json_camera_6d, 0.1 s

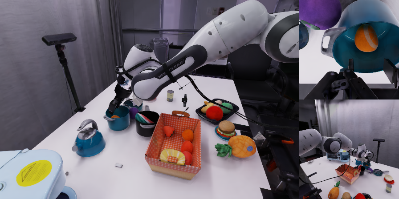R -172 46 766, -45 67 59, -33 50 -81, 52. Camera 525, 0 -86 -51
{"arm": {"position": [-0.172, 0.046, 0.766], "rotation": [0.832, 0.555, 0.004, -0.326, 0.495, -0.805], "gripper": 0.052}}

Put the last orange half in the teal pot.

{"arm": {"position": [-0.155, 0.004, 0.735], "rotation": [0.843, 0.539, 0.003, -0.318, 0.502, -0.805], "gripper": 0.068}}
